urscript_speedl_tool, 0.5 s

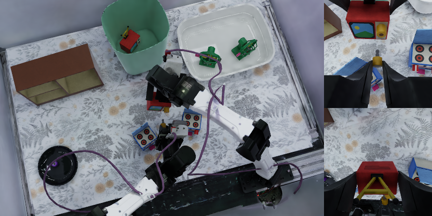R -5 1199 332, -23 89 40, 97 26 -2, 76. L 7 1220 217, -11 36 93, 97 25 2, 17. Camera 1387, 0 97 23, 100 0 0

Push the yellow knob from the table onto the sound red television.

speedl(in_tool([0.000, 0.000, 0.000, 0.00, 0.00, 0.00]), a=5) # right
rq_move(158) # right
speedl(in_tool([0.007, 0.000, 0.021, 0.00, 0.01, 0.00]), a=5) # left
rq_move(255) # left
